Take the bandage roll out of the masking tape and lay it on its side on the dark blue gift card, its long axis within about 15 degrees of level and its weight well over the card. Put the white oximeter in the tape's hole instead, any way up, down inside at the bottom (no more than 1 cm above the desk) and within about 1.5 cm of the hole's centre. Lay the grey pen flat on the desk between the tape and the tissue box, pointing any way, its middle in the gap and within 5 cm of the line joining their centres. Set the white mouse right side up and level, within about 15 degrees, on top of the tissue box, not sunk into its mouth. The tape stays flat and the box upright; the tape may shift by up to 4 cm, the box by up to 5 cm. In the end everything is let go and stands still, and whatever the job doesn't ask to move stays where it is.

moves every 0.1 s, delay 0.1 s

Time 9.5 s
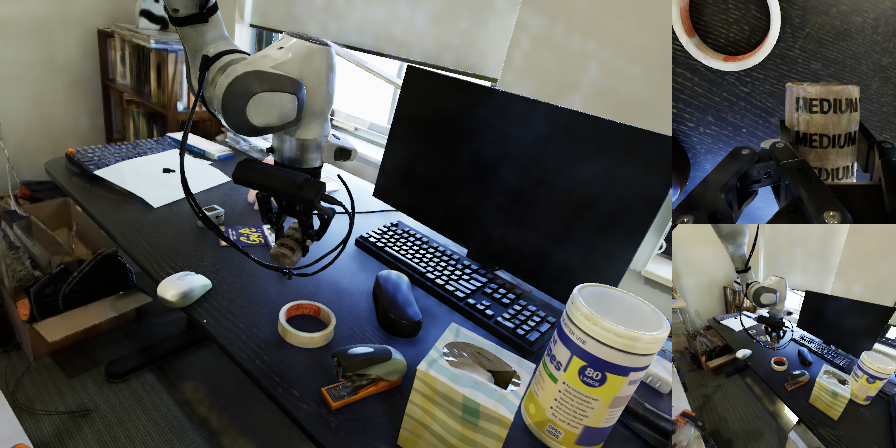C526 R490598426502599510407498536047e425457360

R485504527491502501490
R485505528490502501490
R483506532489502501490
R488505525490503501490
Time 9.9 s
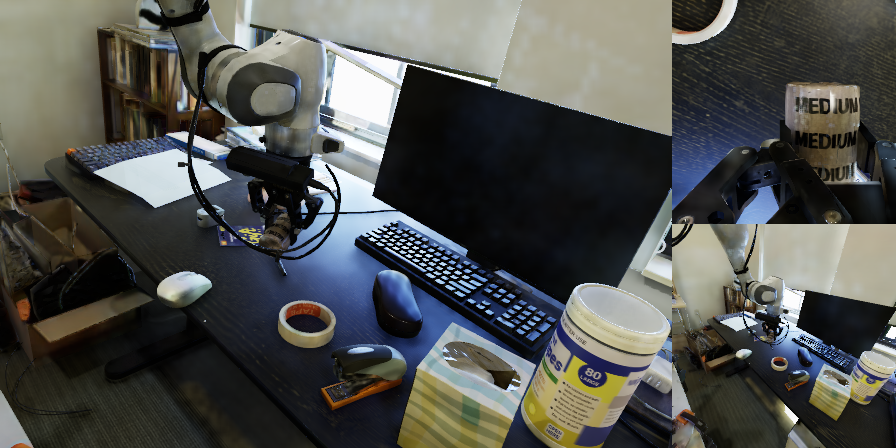C526 R483599436499600505407497536047e424460365

R488506527490503500490
R488507527490503500490
R485508531489502500490
R489506525490502499490
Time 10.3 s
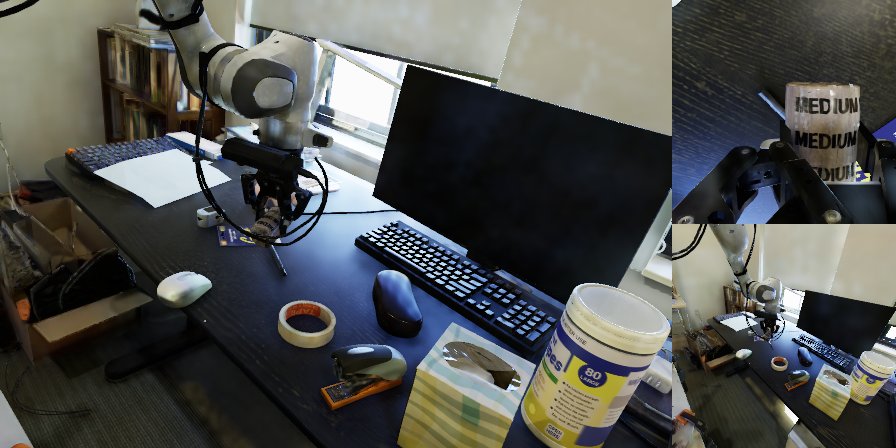C526 R478601446496600500407496536047e423465371

R488508527490502499490
R487509529490503499490
R485510533489503500490
R490509526490503499490
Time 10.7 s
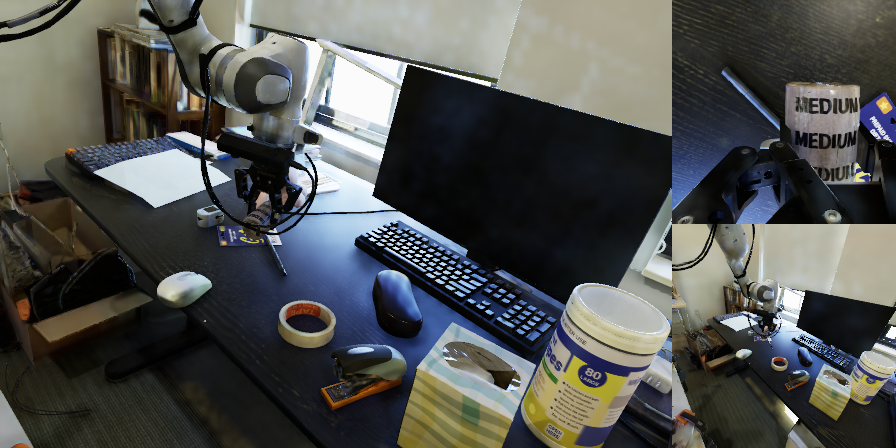C526 R472603456494600495407496536047e422470377

R489511528490502499490
R489513528489502498490
R488513530489502498490
R491511526490502497490
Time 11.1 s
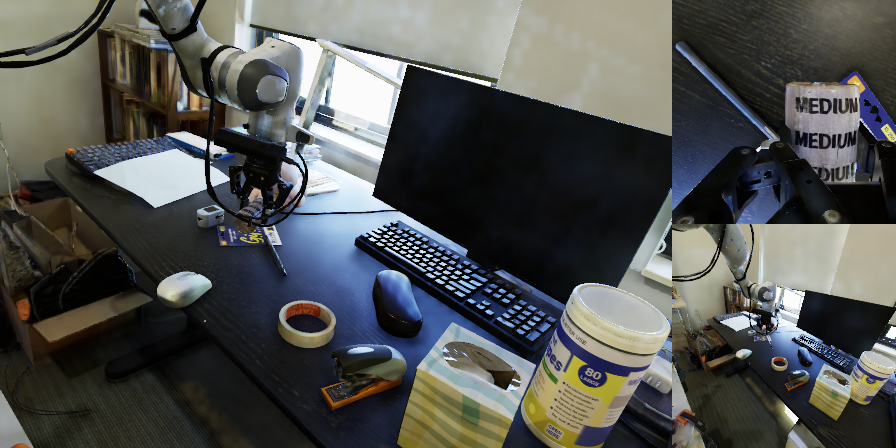C526 R466606465491599490407495536047e422478382

R495515519491502497490
R500517512492503497490
R503517507492503496490
R504516504492503496490
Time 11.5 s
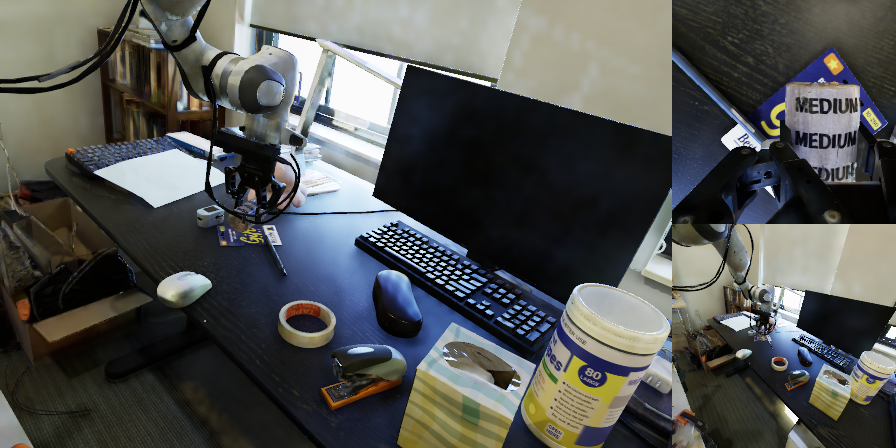C526 R463611471489599487407495536047e422486387

R503513502493502496490
R502509501493502496490
R502507500493502496490
R503504499494502496490
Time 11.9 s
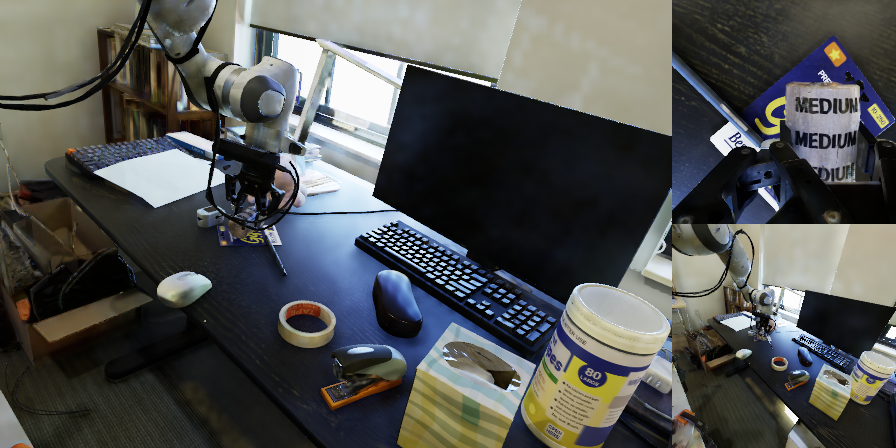C526 R463615473489598486407495536047e423491389

R503504499494503495490
R503504498494503495490
R502504497494503495490
R503502496494502496490
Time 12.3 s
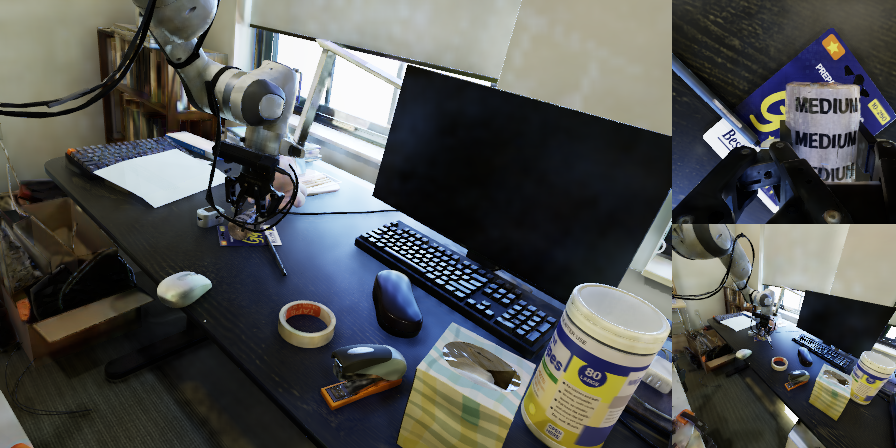C526 R462617475489598485407495537047e423493390

R503501495494502496490
R503501495495502495490
R503501494495502495490
R503501494495502495490
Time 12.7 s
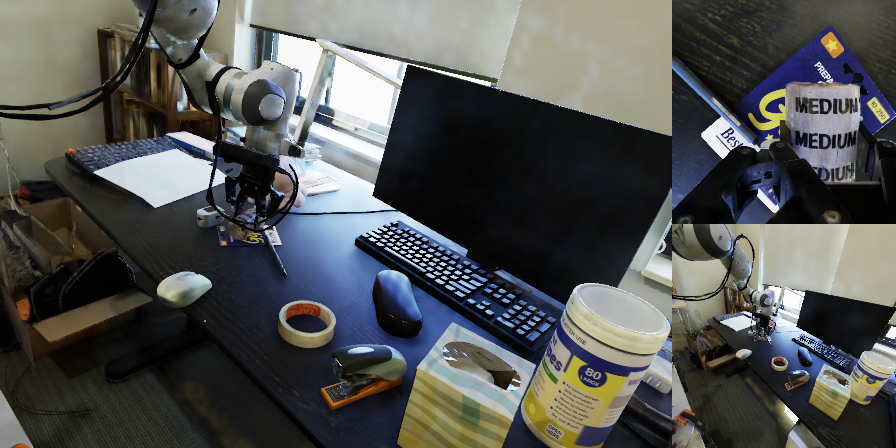C526 R462617475489598485407495537047e423494391

R502501494495502496490
R502501496496502497490
R502501497498501498490
R502501497
